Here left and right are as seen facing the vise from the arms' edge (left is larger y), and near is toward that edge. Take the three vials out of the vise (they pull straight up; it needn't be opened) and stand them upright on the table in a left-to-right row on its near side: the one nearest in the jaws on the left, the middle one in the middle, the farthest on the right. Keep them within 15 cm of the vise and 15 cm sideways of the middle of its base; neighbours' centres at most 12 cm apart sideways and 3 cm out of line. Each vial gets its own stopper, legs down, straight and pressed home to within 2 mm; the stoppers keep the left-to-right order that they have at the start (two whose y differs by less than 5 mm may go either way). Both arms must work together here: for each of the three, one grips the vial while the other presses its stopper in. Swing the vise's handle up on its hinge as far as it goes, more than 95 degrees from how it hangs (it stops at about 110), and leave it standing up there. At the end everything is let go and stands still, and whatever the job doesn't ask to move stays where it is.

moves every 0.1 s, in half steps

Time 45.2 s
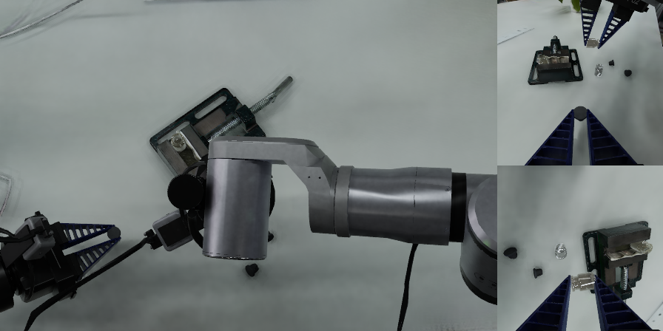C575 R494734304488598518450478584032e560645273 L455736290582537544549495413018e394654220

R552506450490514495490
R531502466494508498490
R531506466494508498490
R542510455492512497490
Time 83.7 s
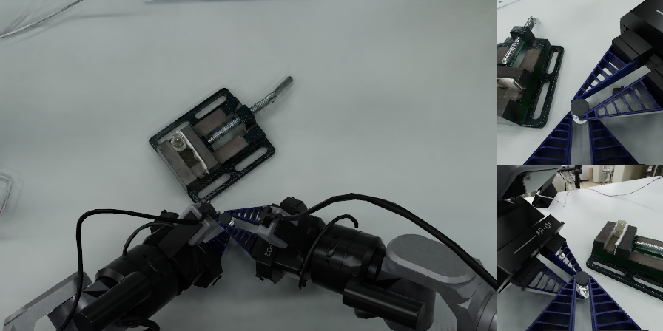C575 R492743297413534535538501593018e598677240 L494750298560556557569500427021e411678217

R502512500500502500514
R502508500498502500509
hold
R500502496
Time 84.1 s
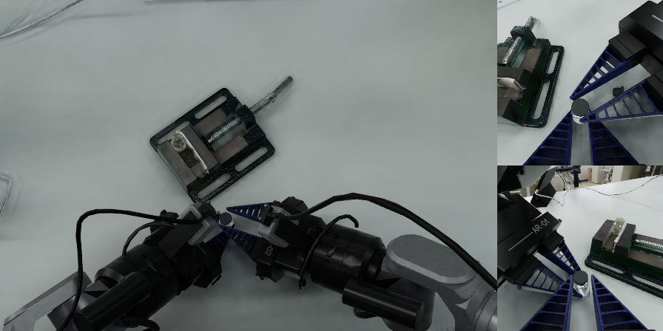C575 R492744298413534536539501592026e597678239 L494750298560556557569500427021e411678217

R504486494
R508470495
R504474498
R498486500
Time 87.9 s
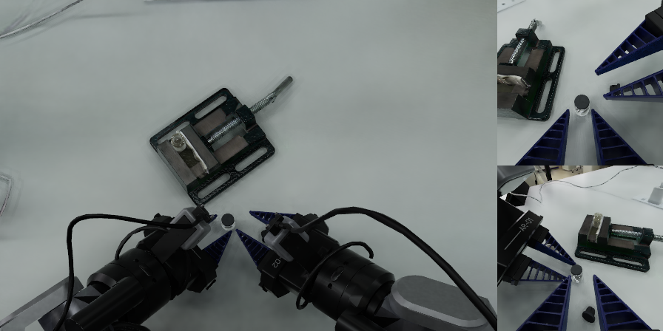C575 R500739295429545553560501580032e605676233 L492746295560557557569500427031e408676215

R504496494479512482500 L481438481
R502490502489506487500 L491452489
R500494498489504489500 L484472521500490498500
R506502496483506487500 L472480548500480498500
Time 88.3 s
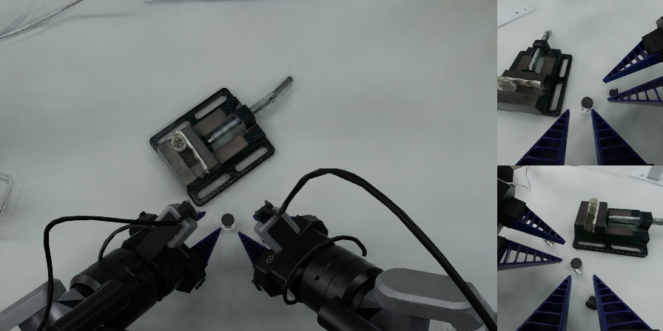C575 R501738294437559551566505575032e603672242 L488738297557556560572500431031e404673212

R504494500487506485500 L470478558502478500500
R506498498483508485500 L468484558500478500500
R504496496481508485500 L465490562500476500500
R504494500487506487500 L470494552500480502500
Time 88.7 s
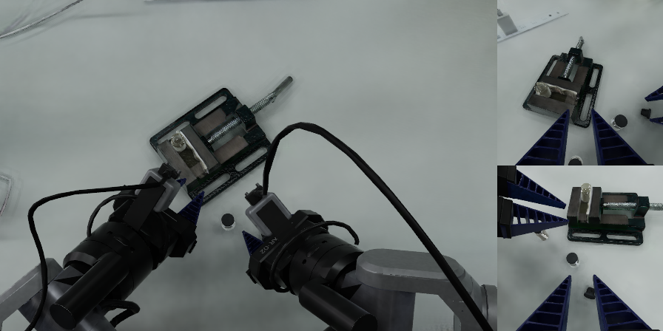C575 R503739294447571547571506571032e600668249 L482735308548556568582500442031e407676213

R502496498483506485500 L474492548500476500500
R506500496479508480500 L474492548502472500500
R504494504489506487500e474494522 L484496529500482500500
R506498502487508487500e472496520 L484498521498480500500
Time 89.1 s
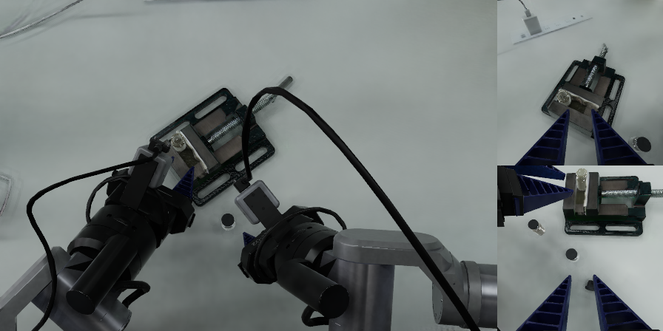C575 R504739293458582539575507566032e594665256 L477734317535556575591501457031e414682212

R510502499481510483500 L482496527500476500500
R504496506487506487500 L491496517500482498500
R506498506487506487500 L489500515500480500500e543528489
R510502501483508485500 L489500515500478500500
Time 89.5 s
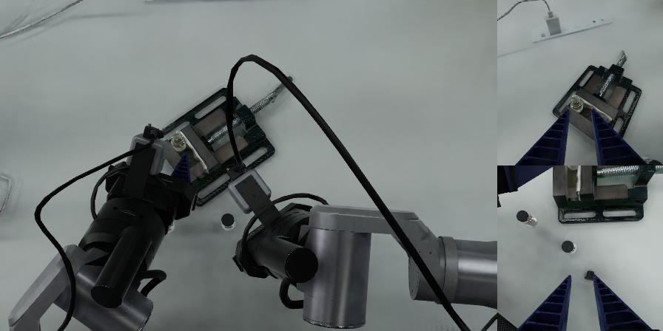C575 R505739292470591530579507561032e587663261 L475733321523555580596501472031e422687211

R506498504487508487500 L493500512498480498500
R510500505483510483500 L494500506498490500500
R510502501478512478500
R510500505476512478500
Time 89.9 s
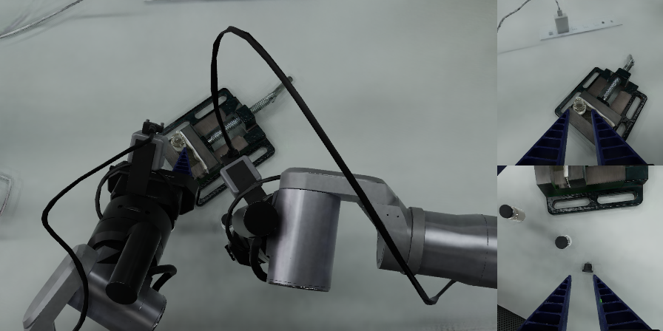C575 R507740291484597517584505554032e577660266 L474733322518556581598500478031e427690211

R512500503476512478500
R512500505478514478500
R510502503476514478500
R508502505485554487500
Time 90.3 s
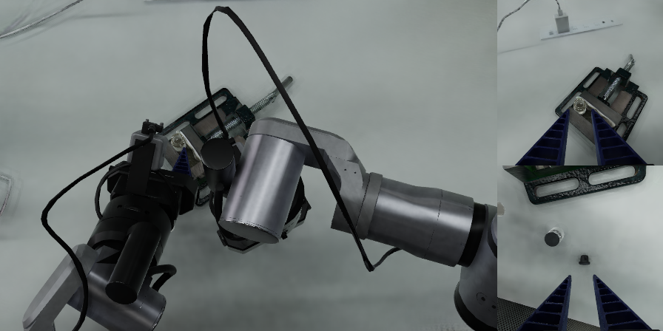C575 R508740291499600501592500540032e565659268 L474733322518556581598500478031e427690211

R504498506496594496500
R504500500500600500500
R502500500500600500500
R502498500500600500500
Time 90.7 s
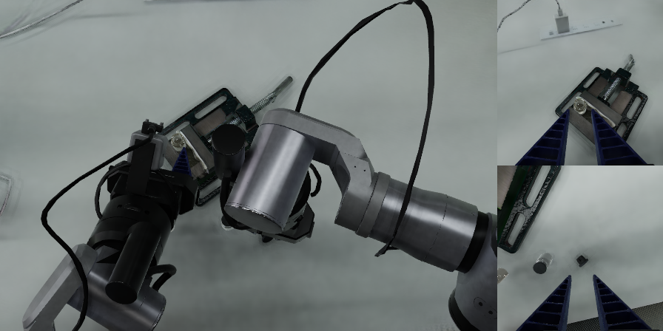C575 R509741291500600500596500474032e566661267 L474733322518556581598500478031e427690211

R502498500500600500500
R502498498500600500500
R502498498500600500500
R500498498500600500500
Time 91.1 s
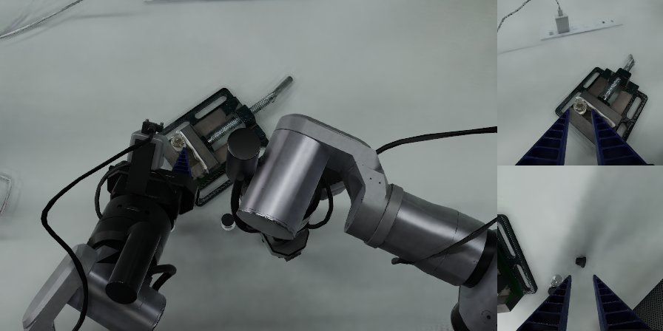C575 R509740291501600500541500409032e569667263 L474733322518556581598500478031e427690211

R500500498500600500500
R498498498500600502500
R498498498500600500500
R498498496500598500500
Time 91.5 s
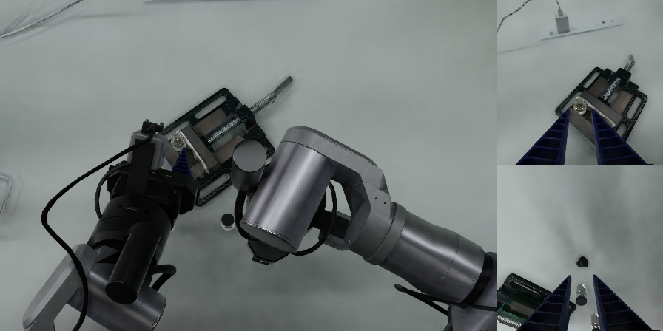C575 R509741291501600500464500407032e568673258 L474733322518556581598500478032e427690211

R498498496500598502500e497516486
R498498498500600500500e495512490
R502498500502600498500
R498500496500554500500
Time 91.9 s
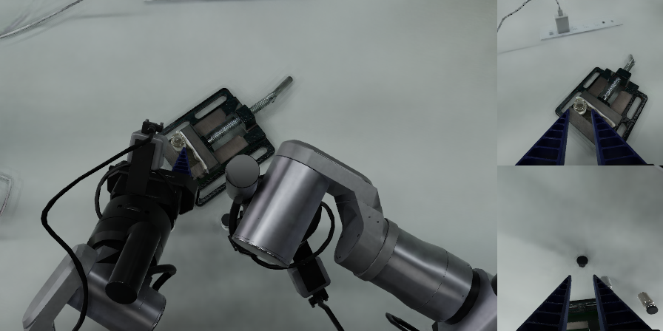C575 R509741291501600500412501452032e566676255 L474733322518556581598500478032e427690211

R498500498500510500500
hold
hold
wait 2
R504526498 L501514514
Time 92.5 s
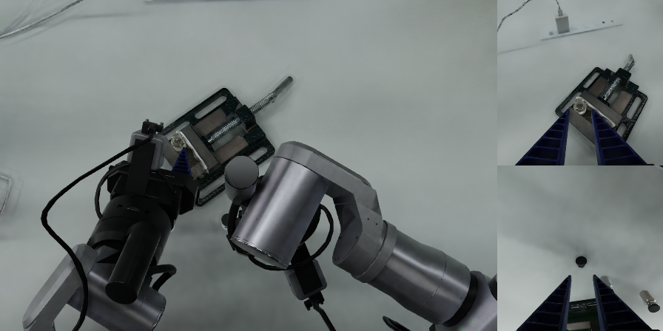C575 R509741291500600501411501455032e566677254 L474733323518556581598500478032e427690211

R506552494 L504528530
R507554490 L506530527
R502540496e512494507 L505524518
R500524498e513486515 L503516510
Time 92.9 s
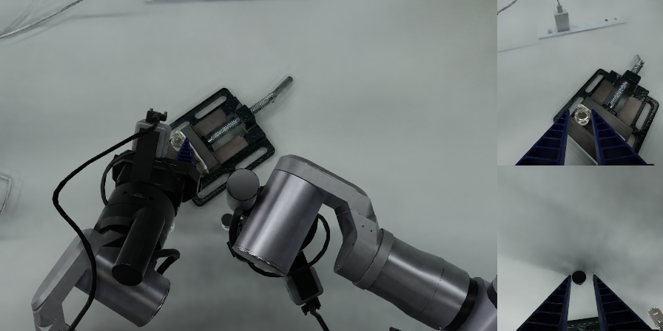C575 R509750290500600500411500455032e567678253 L474738328518556581598500478032e429690215

R508514503 L504510506
R502506500500500500469 L504506502500500500468
R502502500498502500469 L504502500500500500468
R502502500498500500483 L500502500500500500482
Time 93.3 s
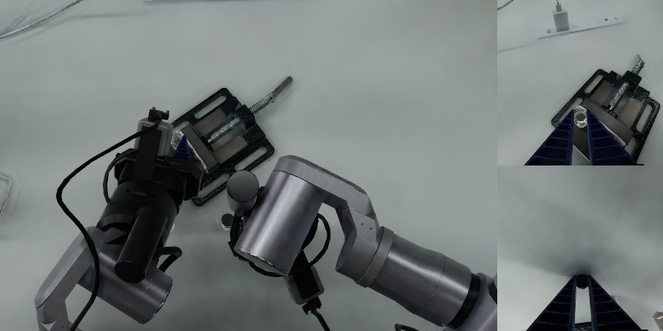C575 R509751290500600500411500455018e568677254 L475739328518556581598500478019e430690216

R504502500500500500484 L500502500500500500482
R502502500500500500484 L500502500500500500482
hold
R502492500 L502498502
R502482500 L504494504
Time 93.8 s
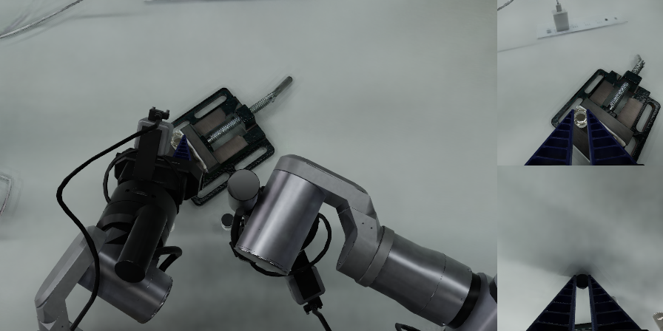C575 R510751290501600499411501455018e568676254 L475739328518556581598500478018e430690216

R500468502 L506490506
R498462502e514476523 L507486509
R498470504e516472525 L507486509
R498466506 L507462509
